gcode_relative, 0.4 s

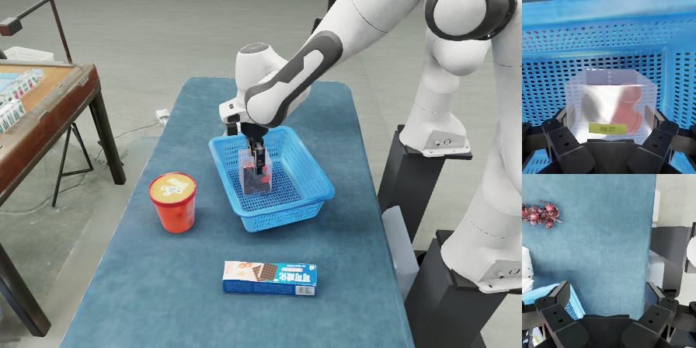R 330 -244 309, 1 1 -100, -100 -2 -1, 85. L 544 22 92, 0 0 -100, 29 -96 0, 78. Camera 474 871 765, 5 -76 -64, -100 -7 1

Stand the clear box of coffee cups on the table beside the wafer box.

T2 G91 G1 X0.0 Y0.3 Z0.7 A0.0 B0.1 C0.1 S66.3
